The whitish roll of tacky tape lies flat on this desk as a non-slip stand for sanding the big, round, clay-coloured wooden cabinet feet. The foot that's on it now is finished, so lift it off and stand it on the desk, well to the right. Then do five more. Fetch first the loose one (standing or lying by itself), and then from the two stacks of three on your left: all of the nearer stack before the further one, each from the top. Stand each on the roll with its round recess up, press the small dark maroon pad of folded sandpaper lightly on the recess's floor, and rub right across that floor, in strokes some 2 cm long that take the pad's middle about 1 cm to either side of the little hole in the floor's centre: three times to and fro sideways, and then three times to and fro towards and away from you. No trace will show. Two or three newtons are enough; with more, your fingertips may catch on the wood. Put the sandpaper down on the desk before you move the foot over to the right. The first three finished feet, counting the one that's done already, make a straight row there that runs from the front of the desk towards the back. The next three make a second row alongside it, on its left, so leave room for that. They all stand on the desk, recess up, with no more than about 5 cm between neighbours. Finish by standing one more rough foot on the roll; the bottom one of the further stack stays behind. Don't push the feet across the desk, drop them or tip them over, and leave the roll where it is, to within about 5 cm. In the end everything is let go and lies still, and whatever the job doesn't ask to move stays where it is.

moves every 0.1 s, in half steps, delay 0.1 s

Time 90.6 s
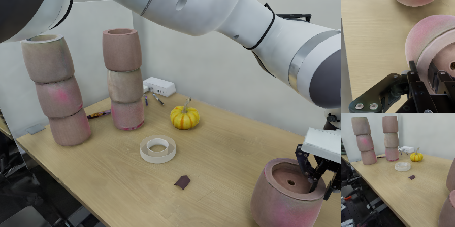C532 R576597327500600500419501559021e461500308

R547526477
R540532485
R528528493
R521532498
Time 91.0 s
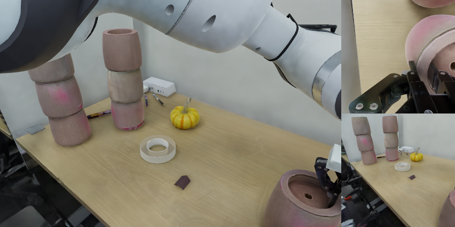C532 R584601321500600499419501559021e467505308

R516532501
R511530504
R511522506
R513520507
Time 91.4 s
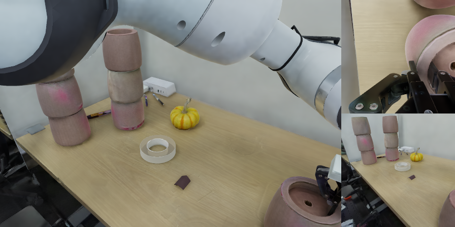C532 R584605320499600499419499559021e469507308

R513518507
R513520507
R511518506
R511520506
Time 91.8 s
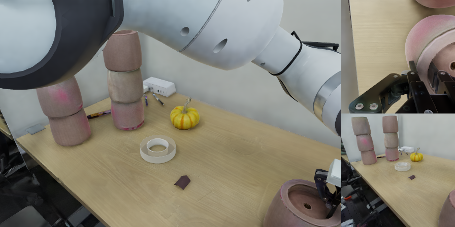C532 R584608320498600499419499559021e470508308

R511520506
R509516506
R509512506
R507508505
